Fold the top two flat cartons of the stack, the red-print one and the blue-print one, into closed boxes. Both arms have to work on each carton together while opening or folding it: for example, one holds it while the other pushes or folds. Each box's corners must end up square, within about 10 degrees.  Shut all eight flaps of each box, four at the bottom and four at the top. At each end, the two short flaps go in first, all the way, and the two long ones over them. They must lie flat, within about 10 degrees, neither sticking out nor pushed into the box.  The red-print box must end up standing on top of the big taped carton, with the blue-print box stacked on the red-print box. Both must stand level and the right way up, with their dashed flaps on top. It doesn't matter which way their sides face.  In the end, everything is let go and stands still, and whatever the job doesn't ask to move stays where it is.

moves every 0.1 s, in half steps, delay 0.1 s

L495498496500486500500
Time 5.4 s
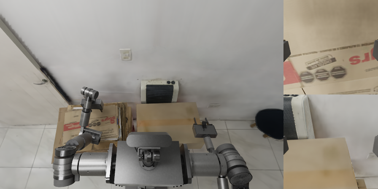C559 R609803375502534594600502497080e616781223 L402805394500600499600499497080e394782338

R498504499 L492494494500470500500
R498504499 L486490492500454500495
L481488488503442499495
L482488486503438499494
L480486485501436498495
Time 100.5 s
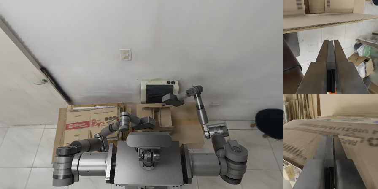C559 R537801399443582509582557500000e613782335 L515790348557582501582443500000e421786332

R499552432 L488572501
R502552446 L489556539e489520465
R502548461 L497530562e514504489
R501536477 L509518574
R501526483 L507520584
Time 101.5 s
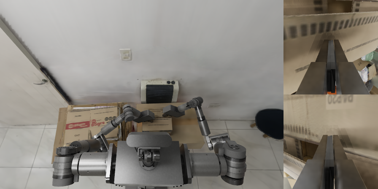C559 R540809386443582508582557500000e618789323 L516811374558582500582442500000e416787332

R566410518500500500507 L497518512
R581418524503502499511 L498506505500500500514
R588430523503502499512e536470527 L497496501500500500505
R593440521502504501522e539472521 L487462501
R594444519502504501518 L475432502e486480533
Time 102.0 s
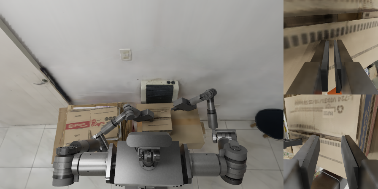C559 R561789390443582508582557499033e627781331 L514811375557582500582443500001e415786334

R596446520500502500522 L462410507503500499519e481470544
R595446522500502500517 L450400511502500501519
R593446521503504499521 L444408519503498499521
R592446518503504499517 L439424526503498499516
R574458515500502500513 L431436524502500501522
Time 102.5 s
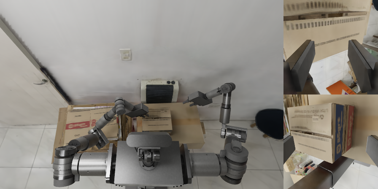C559 R585775394443582509582557499072e638772336 L500788377557582500582443501036e409779343

R555468513500502500509 L430438526503500499518e452466536
R529482508 L430440526503498499522e453466534
R509496504 L429444528502498501517
Re515494496 L445454522500500500513
Re515494496 L459464519502498501509
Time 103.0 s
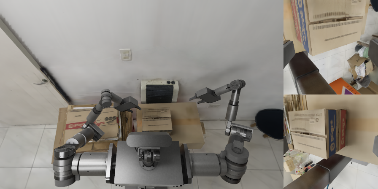C559 R592771396443582509582558498080e643767337 L483774382557582499582443501077e400772350

L478480510
L494494504
hold
hold
hold
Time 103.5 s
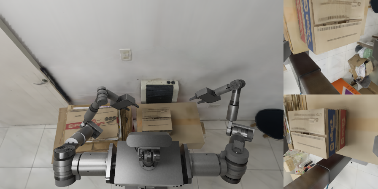C559 R593771396443582509582557498080e645767337 L480771383557582500582443500080e398770352

hold
hold
hold
hold
hold
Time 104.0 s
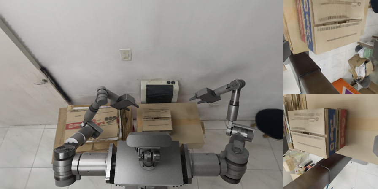C559 R593771396443582509582557498080e645767337 L480771383557582500582443500080e398770352

hold
hold
hold
hold
hold
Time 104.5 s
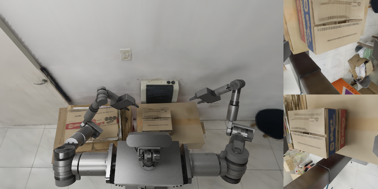C559 R593771396443582509582557498080e645767337 L480771383557582500582443500080e398770352

done
